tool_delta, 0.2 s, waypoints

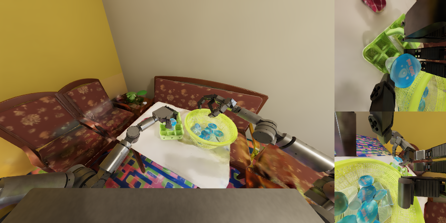R 245 365 454, -76 57 -31, 25 -18 -95, 72, tips -59 -52 145, -79 -134 144, -55 -153 142, -6 -90 64. L 31 502 481, 24 96 -12, 33 3 94, 43, tips -57 81 130, -66 140 126, -33 139 122, -11 105 32. Base. Camera 664, 0 63 78, 100 -1 0

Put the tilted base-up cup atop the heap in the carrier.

R514485498509511494502i500501500m500500500r500500500 L500500500500500500492t500499500i500500500r500500500 B500500500
